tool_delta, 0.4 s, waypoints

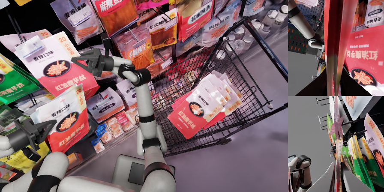R -309 617 377, -82 -57 -12, -38 37 85, 9. L -378 651 167, 58 52 63, -80 22 55, 16. Camera 1954, -10 93 35, 99 11 0

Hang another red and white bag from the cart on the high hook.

R486506526492502500492 L499499498501499499494
